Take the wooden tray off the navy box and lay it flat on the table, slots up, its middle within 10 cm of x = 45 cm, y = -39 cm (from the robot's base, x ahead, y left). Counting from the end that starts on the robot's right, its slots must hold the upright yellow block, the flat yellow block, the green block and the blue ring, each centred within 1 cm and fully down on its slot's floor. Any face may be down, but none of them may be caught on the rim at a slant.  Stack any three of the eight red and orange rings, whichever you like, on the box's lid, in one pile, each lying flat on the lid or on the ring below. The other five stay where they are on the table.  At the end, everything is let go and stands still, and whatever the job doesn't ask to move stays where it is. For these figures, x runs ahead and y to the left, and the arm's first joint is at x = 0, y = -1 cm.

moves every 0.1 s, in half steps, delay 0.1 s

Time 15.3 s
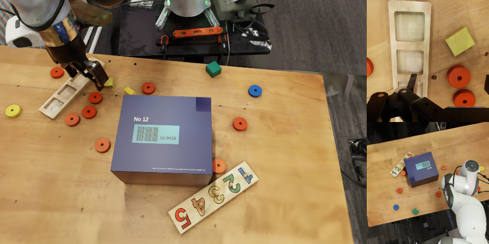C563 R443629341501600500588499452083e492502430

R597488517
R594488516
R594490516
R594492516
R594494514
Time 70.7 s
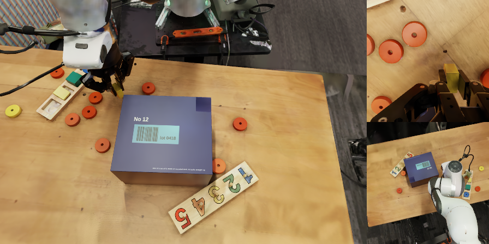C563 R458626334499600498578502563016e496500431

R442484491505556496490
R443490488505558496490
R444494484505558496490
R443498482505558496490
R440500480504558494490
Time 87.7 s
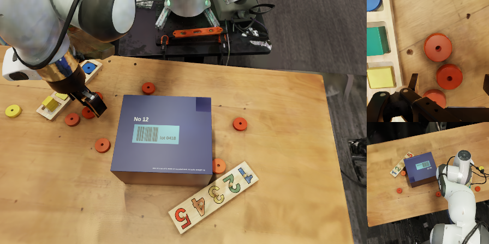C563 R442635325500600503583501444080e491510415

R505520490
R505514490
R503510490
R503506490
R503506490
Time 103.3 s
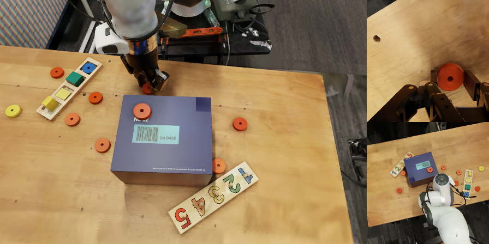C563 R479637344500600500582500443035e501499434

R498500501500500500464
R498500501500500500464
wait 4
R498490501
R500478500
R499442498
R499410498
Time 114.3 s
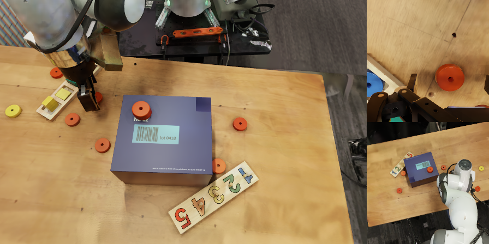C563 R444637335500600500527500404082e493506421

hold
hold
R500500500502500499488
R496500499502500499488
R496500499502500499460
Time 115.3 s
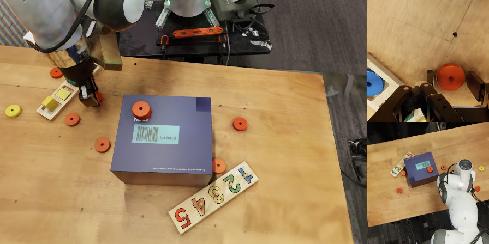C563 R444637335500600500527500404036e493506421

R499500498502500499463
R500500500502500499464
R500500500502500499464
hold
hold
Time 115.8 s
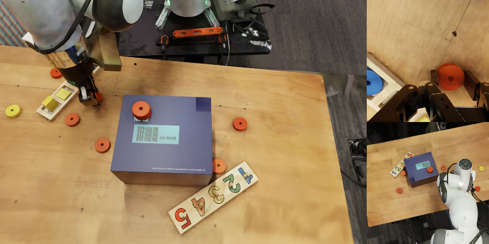C563 R443637335500600501527501404036e493506421

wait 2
R501490502
R501478502
R502446499
R504414499
R510380499
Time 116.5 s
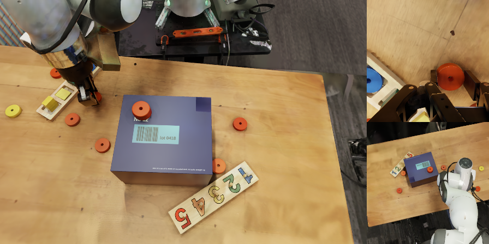C563 R444634334501600501528501404036e493505422

R516356499
R530350494
R542352487
R550376480499504504490
R553400477499504504490
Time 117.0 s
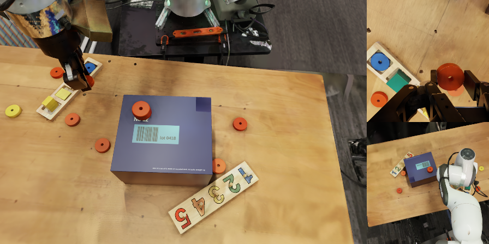C563 R448609330502600500529500404036e496501430

R556424472500506506490
R557440470502506506490
R562452466502506506490
R563458461502504506490
R566468458502504506490
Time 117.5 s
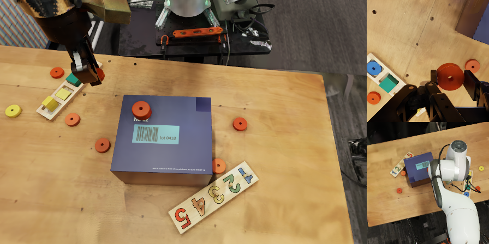C563 R460597323503600500529499404036e498500432

R565478454502506506490
R565488450502506506490
R563498449502506506490
R543502460502506506490
R537504462502506506490
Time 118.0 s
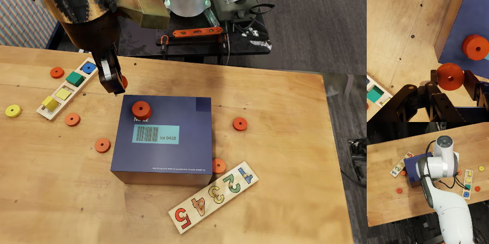C563 R473594316503600500529499404036e500500430

R531504466502506506490
R531502468502506506490
R527502474500506506490
R520508478500506506490
R512514485500506506490
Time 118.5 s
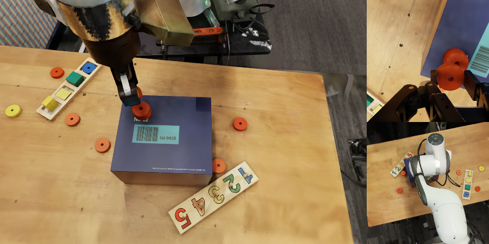C563 R480595310502600500529500404036e502502426

R506518487500506506490
R504518488500506506490
R504518486498504507490
R505518483498504505490
R505516483496504506490
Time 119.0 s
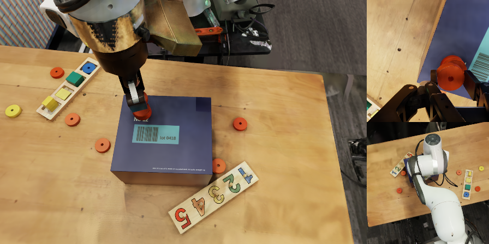C563 R482599310502600502529501404036e502503424

R502512482496506506490
R501508485496506506490
R499504485496506506490
R499500485496506506490
R499500485496506506490
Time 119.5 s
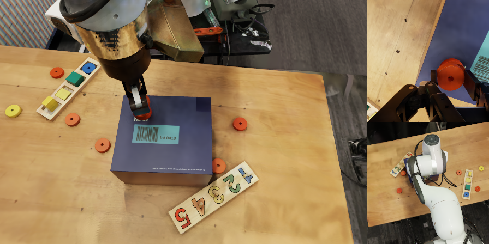C563 R483600310502600503529502404036e502503423

R498500488496506506490
R499502490496504506490
R496502495
R495502498
R494502502
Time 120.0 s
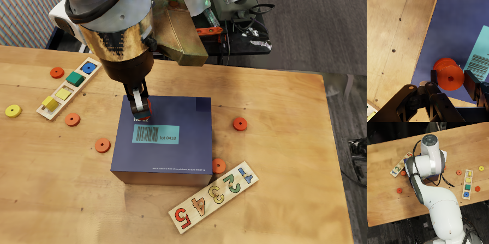C563 R483600308500600500527500404036e502504422

R495500504
R498500505
R499500504
R501500504
R501500504
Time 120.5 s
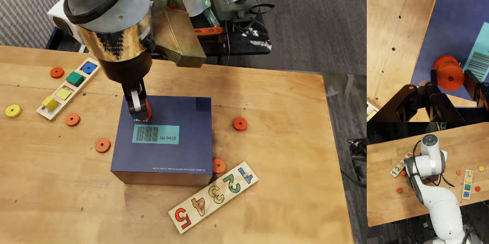C563 R482600308500600500527500404036e503504422

R501500504
R501500504
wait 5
R501500502
R500504500
R501506502
R501508502
R500506500
R502504499
R502502499500498500519
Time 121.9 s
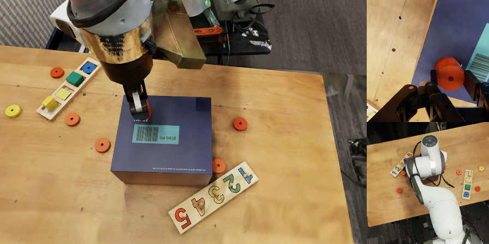C563 R482601308500600500527500404036e503504422

R502502499500498500519
R500502500500500500519
R500502500500500500513
R499500498500500500505
hold
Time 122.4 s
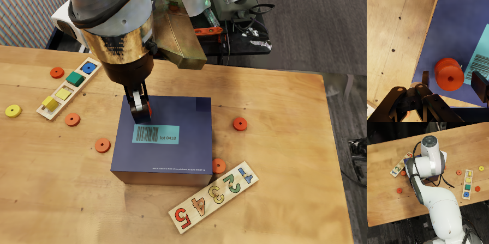C563 R483602308500600500527500404055e503504422

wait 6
R499488498500500500508
R499476498500500500508
R499446498500500500526
R500420500502500499520
R499398504504500499517
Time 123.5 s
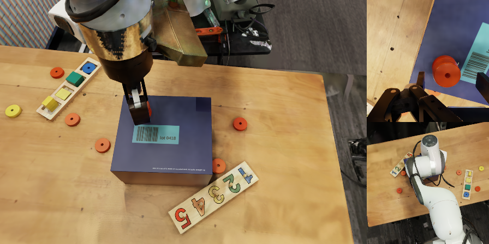C563 R482597307499600499527499404074e503503424

R501386508504500499509
R501416508
R498450507
R498482507
R498498505506500500500
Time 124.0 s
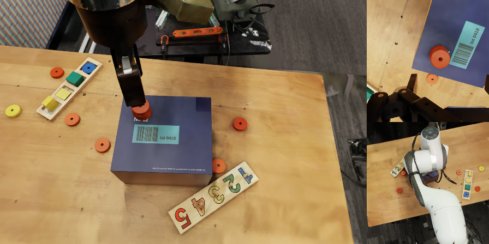C563 R483583307500600497527498404083e503502427

R498502505506500500500
R499502504506500500500
hold
hold
R498500494
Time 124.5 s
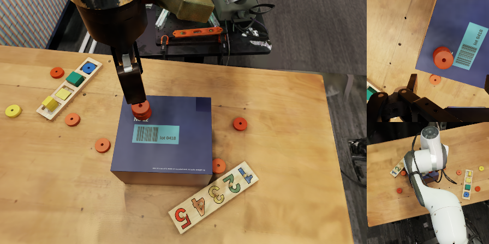C563 R483583308500600500527500404083e503502427

R498502494
R499502496
hold
hold
hold
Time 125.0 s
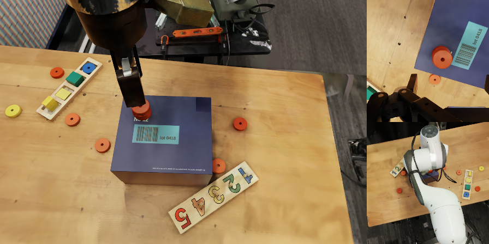C563 R483583307500600501527501404083e503502425

hold
hold
hold
hold
hold
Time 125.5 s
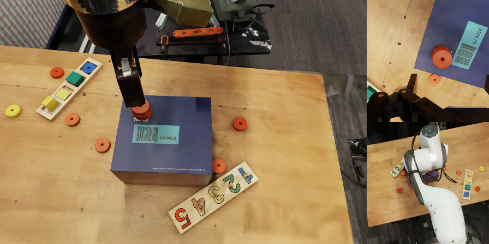C563 R482583307500600500527501404083e503502425

hold
hold
hold
hold
hold
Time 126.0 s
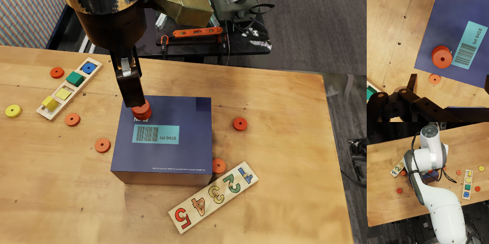C563 R482583307500600500527501404083e503502425

hold
hold
hold
hold
hold
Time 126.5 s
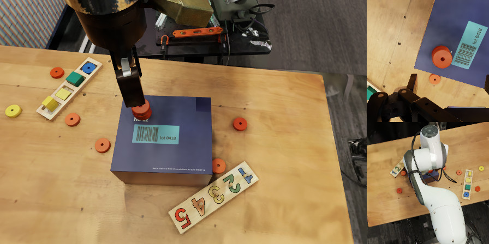C563 R482583307500600500527501404083e503502425

done
